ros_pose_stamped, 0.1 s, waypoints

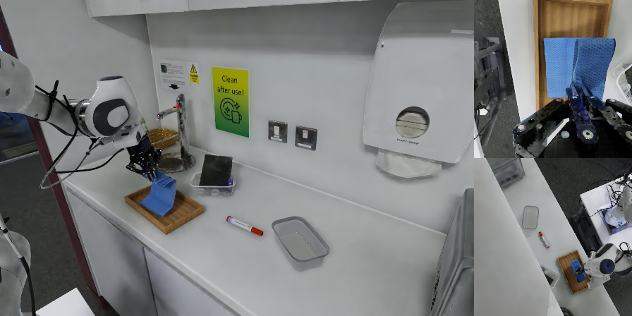R 455 249 141, 20 -2 -98, 98 3 20, 8. Camera 63 -525 604, 65 63 -44, 69 -73 -2
pose: {position: {x: 0.4555, y: 0.2491, z: 0.1411}, orientation: {x: 0.693, y: 0.714, z: 0.062, w: 0.078}}
gripper: {position: 0.0084}

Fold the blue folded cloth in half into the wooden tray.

pose: {position: {x: 0.4982, y: 0.2621, z: 0.1011}, orientation: {x: 0.701, y: 0.707, z: 0.064, w: 0.061}}
gripper: {position: 0.0000}
